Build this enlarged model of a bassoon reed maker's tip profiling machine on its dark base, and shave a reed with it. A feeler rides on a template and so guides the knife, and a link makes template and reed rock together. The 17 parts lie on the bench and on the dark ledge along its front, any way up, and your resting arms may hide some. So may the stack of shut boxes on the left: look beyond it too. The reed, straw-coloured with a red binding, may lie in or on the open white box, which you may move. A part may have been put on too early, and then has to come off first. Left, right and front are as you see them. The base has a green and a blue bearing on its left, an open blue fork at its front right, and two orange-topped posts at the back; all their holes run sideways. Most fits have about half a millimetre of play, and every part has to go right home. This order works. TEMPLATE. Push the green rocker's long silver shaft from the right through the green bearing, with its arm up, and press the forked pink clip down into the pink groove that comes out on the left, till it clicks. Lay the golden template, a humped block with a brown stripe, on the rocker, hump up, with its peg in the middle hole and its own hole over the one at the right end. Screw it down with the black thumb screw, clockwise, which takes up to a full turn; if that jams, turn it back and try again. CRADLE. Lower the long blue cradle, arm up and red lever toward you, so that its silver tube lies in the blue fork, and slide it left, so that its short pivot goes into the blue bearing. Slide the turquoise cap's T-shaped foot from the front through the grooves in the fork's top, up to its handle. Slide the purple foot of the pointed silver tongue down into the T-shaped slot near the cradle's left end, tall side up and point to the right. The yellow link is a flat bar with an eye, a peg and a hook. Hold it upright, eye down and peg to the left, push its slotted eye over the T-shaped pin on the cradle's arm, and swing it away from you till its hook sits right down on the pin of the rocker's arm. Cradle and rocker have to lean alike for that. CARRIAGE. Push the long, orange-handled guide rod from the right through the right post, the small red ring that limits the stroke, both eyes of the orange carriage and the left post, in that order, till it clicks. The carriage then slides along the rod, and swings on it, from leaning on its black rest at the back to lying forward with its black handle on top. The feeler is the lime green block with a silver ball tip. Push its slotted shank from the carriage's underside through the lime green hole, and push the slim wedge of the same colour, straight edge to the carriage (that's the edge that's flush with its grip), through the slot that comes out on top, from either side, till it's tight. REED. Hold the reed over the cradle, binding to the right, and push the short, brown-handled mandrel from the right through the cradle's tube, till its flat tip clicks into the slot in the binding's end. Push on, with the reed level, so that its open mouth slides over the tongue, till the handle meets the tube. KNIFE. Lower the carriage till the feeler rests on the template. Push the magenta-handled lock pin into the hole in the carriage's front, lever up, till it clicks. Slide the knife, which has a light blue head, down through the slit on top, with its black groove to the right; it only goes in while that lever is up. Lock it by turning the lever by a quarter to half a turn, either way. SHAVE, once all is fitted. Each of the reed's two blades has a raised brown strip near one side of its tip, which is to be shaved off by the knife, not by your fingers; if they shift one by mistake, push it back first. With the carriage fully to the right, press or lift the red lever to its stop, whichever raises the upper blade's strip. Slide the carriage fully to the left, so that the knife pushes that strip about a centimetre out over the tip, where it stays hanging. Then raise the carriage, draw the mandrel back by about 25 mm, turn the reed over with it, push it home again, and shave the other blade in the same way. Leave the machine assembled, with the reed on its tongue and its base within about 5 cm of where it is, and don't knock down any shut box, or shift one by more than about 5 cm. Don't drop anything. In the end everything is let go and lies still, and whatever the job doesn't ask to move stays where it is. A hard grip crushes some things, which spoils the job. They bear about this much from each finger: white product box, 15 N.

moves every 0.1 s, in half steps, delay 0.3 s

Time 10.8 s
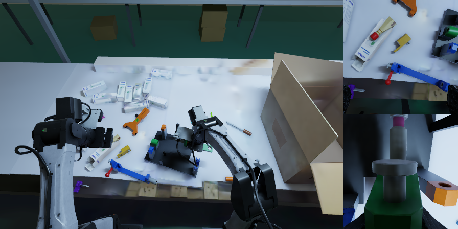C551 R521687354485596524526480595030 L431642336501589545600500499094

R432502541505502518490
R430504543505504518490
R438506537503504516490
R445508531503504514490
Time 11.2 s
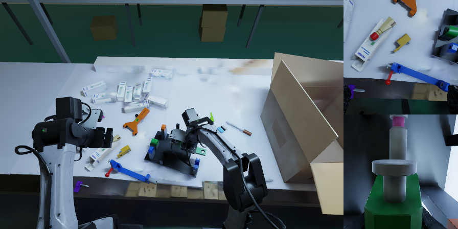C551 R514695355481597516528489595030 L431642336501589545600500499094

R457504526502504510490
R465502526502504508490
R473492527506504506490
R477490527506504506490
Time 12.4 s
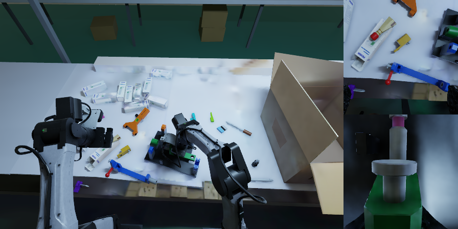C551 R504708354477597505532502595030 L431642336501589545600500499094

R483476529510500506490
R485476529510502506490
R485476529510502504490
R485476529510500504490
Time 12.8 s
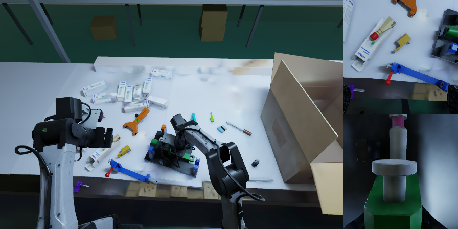C551 R503709354477597504532503595030 L431642336501589545600500499094

R485476529510500504490
R487480523508500504490
R493490512
R496496506
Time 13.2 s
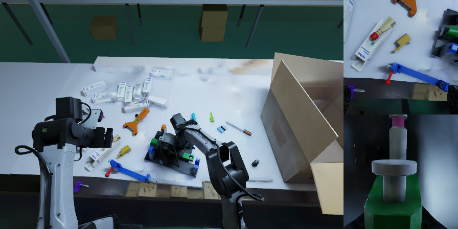C551 R502708355476597506532502595030 L431642336501589545600500499094

R498500504
hold
hold
hold
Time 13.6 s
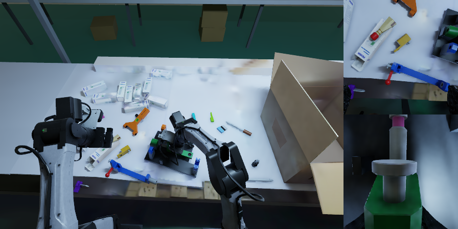C551 R501706357475597508532500595030 L431642336501589545600500499094

R498500504
R496500506
R496500506502500498490
R496502504
R498502504
R498502506
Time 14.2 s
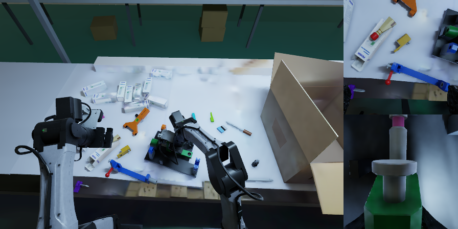C551 R500706358475596509532500595030 L431642336501589545600500499094

R502502506
R504502504
R506502500
R506502500
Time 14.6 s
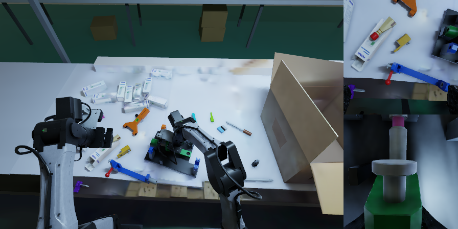C551 R499706359475596509532500595030 L431642336501589545600500499094

R504502500
R504502500
R506502500
R506502500
R504502500
R504502500
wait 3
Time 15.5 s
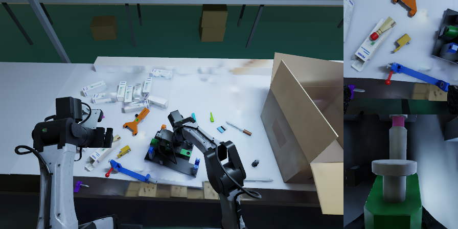C551 R499706359475596509532499595030 L431642336501589545600500499094

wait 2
R498500498
R496500498
R496500498
R494500498
R496498500
R494498500
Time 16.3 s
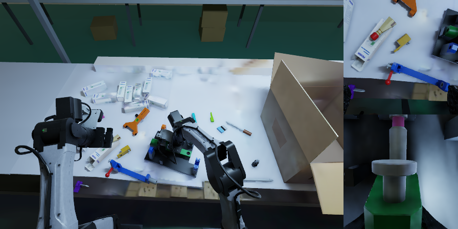C551 R499707359476597509532499595030 L431642336501589545600500499094

R494498500
R494498502
R492498502
R492498502
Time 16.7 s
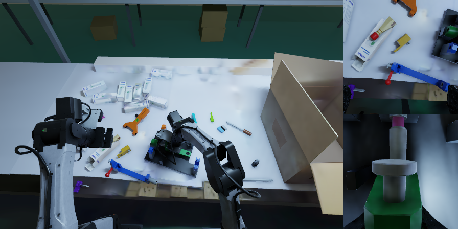C551 R498707359476597509532499595030 L431642336501589545600500499094

R492500500
R492500500
R492500502
R494502500
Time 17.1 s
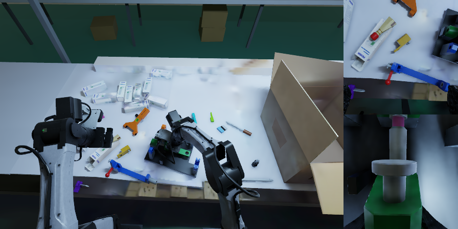C551 R497706359476597509532499595030 L431642336501589545600500499094

R498500500
hold
hold
R496500502
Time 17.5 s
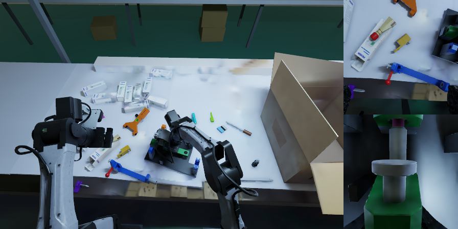C551 R496706360475596510532498595030 L431642336501589545600500499094

R490500504
R484500505
R484500505
R484500505
R480500507
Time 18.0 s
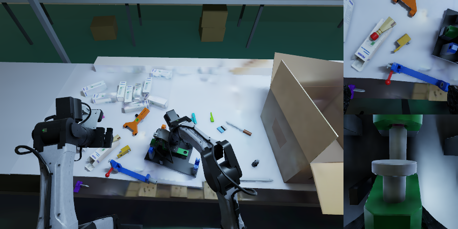C551 R495706360476597509532499595030 L431642336501589545600500499094

R476502507
R480500507
R482500505
R484500505
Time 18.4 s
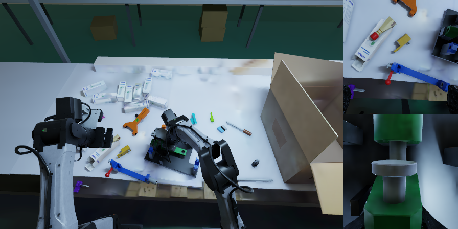C551 R492706361476597509532499595030 L431642336501589545600500499094

R490500502
R488500503
R488500503500500502490
R486498505
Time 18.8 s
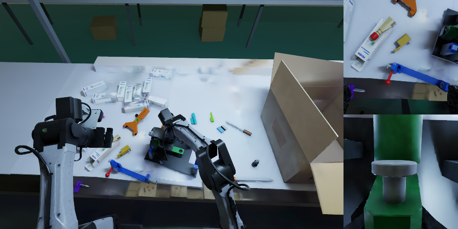C551 R489706362476597510532498595030 L431642336501589545600500499094

R484498503
R486496503
R490498502
R490498502
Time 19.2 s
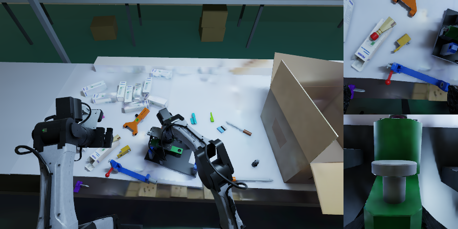C551 R488706363476597510532498595030 L431642336501589545600500499094

R490498502
R490498502
R490498502
R492498502
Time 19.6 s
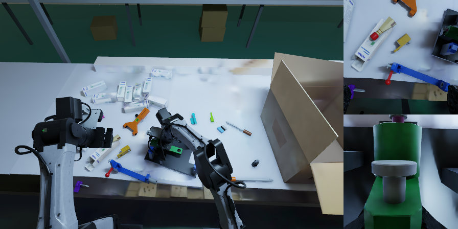C551 R487706363477597509532499595030 L431642336501589545600500499094

R492498502
R492498502
R492498502
R492498502
R492498502
R492498502
R494498502
R496498502
R496498502502500502514
R496498502502500502508
R498498502502500502506
R508502496
R518504495496502498500
R520504495494504496500
R518504493494502496500
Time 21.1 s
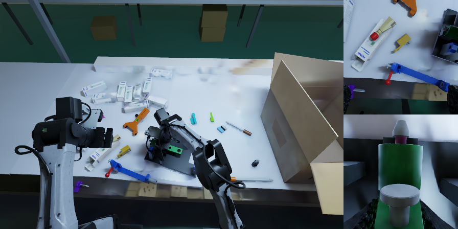C551 R484706363474596512531497595037 L431642336501589545600500499094

R515496489494502496500
R517488489496502496500
R518478491
R520468491
R522452493
R522434493
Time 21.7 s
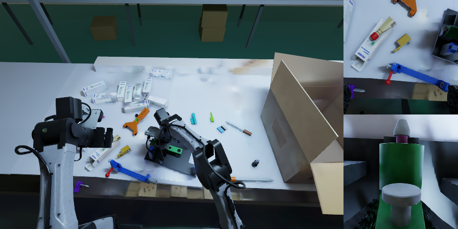C551 R485706363475596511531497595037 L431642336501589545600500499094

R516436495
R512442495
R510450496
R508456498
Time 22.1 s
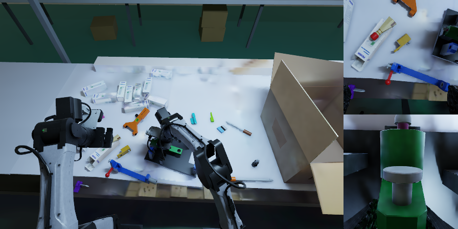C551 R487705362476597508532499595037 L431642336501589545600500499094

R506456500504498504500
R506460502506498504500
R502472502
R502490500
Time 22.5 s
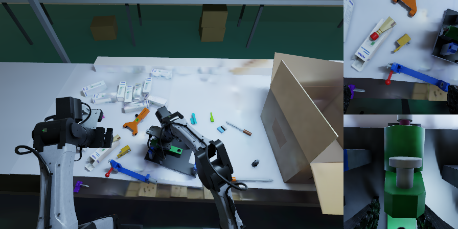C551 R487702361477597508532500595037 L431642336501589545600500499094

R500506498
R500510498
R500510500
R498510500
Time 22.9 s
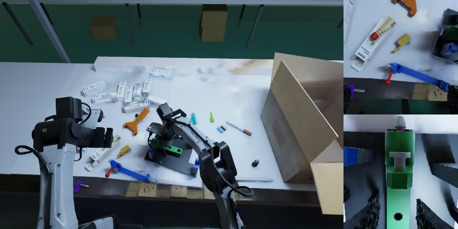C551 R488697362475596511532497595037 L431642336501589545600500499094

R498510500
R500510500
R500510500
R500510500
R500508500
R504482498 L493496516502496502500
R508454498 L486492533502492502500
R526436503496508506500 L475500559504488504500
R546434508495516512500 L468504582508484508500
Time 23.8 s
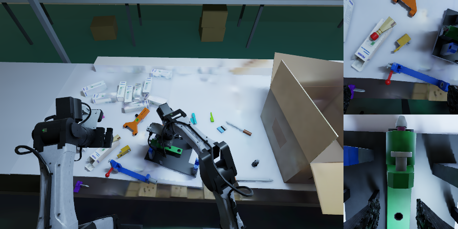C551 R488697362475596511531498595037 L431642336501589545600500499094

R564442503491522516500 L462510590512480509500
R566434503493526520500 L461512594515478511491
R558426499497526524500 L459514596517478511491
R554432493495526526500 L461518598516478509495
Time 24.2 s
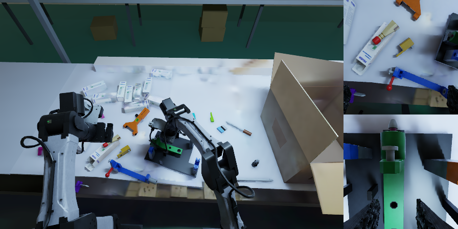C551 R492691364472596510535500594037 L429644343499590544600500502094

R533456486493518520500 L472512573512484507500
R535466486493520520500 L471518571512484507494
R539468484491522522500 L472524573512482509494
R549460486493524524500 L468532586514480509500
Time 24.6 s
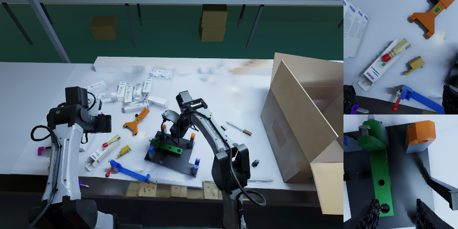C551 R503681367464592514547505588037 L423648355491588547599504511085

R536458492497520520500 L475530567510484508500
R536456492499520522500 L473532569510482508494
R535460488499520524500 L472532573514480507494
R543458486499524528500 L468540584514478509500
